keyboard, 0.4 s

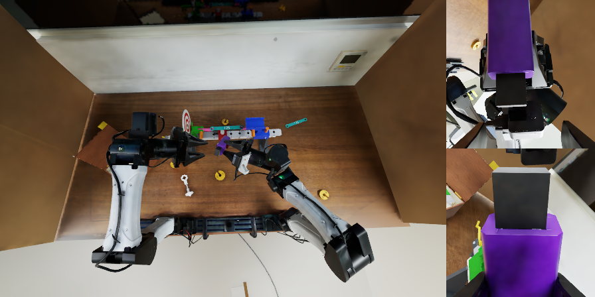R 5 608 230, -93 0 37, 26 -71 66, 38. L -71 539 199, 88 44 15, 25 -73 64, 45. Camera 909, -1 94 35, 100 1 0

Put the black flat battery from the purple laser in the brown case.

R> a1 x13
